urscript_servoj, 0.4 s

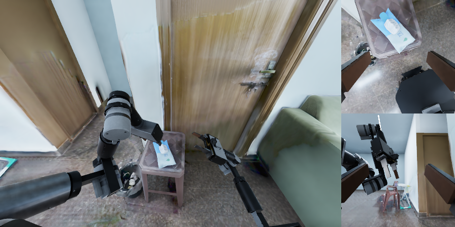R joints 117 -91 -96 -66 125 83 -91, 519 -118 803, 0 84 54, 100 0 0, 74. L joints -135 -116 146 -116 -20 140 -55, 499 94 817, 33 -17 -93, -39 -92 2, 74. Torso joints 357. Base. Camera 127 0 1239, 82 1 -58, 1 -100 -1
servoj([2.0470, -1.5917, -1.6831, -1.1564, 2.1767, 1.4478, -1.5822]) # right
rq_move(0) # right
servoj([-2.3563, -2.0206, 2.5472, -2.0186, -0.3455, 2.4475, -0.9620]) # left
rq_move(0) # left
set_torso([0.357])
set_base([0.000, 0.000, 0.0000])

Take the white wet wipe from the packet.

set_base([0.019, -0.009, 0.0028])
